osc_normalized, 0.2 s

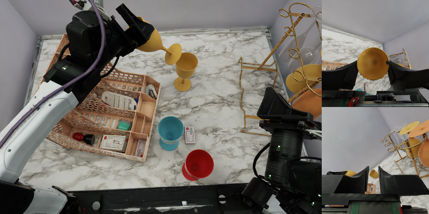R 221 -288 363, 93 -33 18, -14 -75 -64, 28. L 447 37 345, 87 -43 -24, -16 -71 69, 84. Camera 17 -9 797, 40 -1 -92, -5 -100 -1

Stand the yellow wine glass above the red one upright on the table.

[-0.012, -0.149, -0.072, -0.146, 0.010, -0.055, 0.35, 0.082, -0.024, -0.072, 0.135, -0.016, -0.043, 0.01]
